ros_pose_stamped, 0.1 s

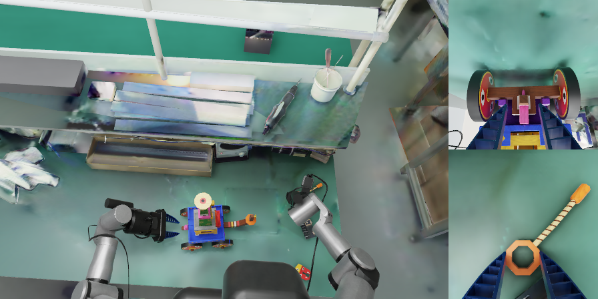R 518 -284 15, 48 -14 -87, -28 -96 0, 41. L 331 235 86, 10 -69 -72, 99 14 0, 39. Camera 57 56 1356, 45 1 -89, 6 -100 2
right_pose: {position: {x: 0.5178, y: -0.2844, z: 0.0149}, orientation: {x: 0.956, y: -0.137, z: 0.257, w: 0.036}}
right_gripper: {position: 0.0411}
left_pose: {position: {x: 0.3313, y: 0.2348, z: 0.0856}, orientation: {x: 0.607, y: 0.700, z: -0.249, w: 0.284}}
left_gripper: {position: 0.0393}

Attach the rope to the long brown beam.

right_pose: {position: {x: 0.5197, y: -0.2840, z: 0.0449}, orientation: {x: 0.956, y: -0.137, z: 0.258, w: 0.035}}
right_gripper: {position: 0.0294}
left_pose: {position: {x: 0.3311, y: 0.2349, z: 0.0858}, orientation: {x: 0.607, y: 0.700, z: -0.248, w: 0.283}}
left_gripper: {position: 0.0396}
